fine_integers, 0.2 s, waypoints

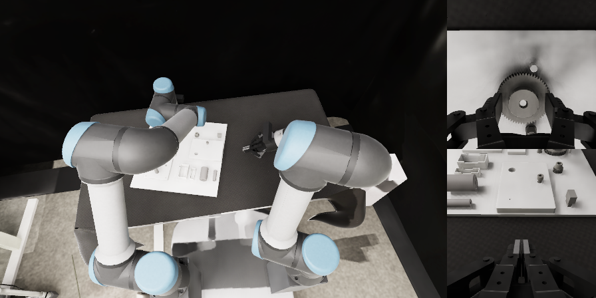R 479 -103 70, 18 77 -62, 98 -22 0, 1. L 651 217 37, 0 0 -100, -23 -97 0, 45. Camera -118 43 1085, 51 -3 -86, -10 -99 -2
47875,-10288,7016,-18921,-15141,-9233,117,65122,21697,3716,-31190,3588,58,4543

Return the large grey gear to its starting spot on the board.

47869,-10315,7026,-18919,-15143,-9229,0,65122,21697,3716,-31190,3587,58,531
